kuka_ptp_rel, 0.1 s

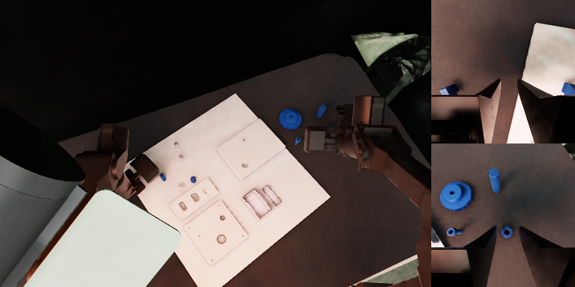R joints -24 98 54 -14 0 0, 367 -411 49, 48 -21 -85, -40 -92 0, 32. L joints -19 124 96 -59 -6 -44, 410 129 43, 10 8 -99, 42 -91 -3, 24. Camera 151 -6 778, 39 -14 -91, -36 -93 -1

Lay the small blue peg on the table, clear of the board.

R: GRIP(31.7)
L: PTP_REL {A1 -4.11, A2 -0.37, A3 -0.79, A4 4.58, A5 -4.07, A6 -0.62}
L: GRIP(24.9)
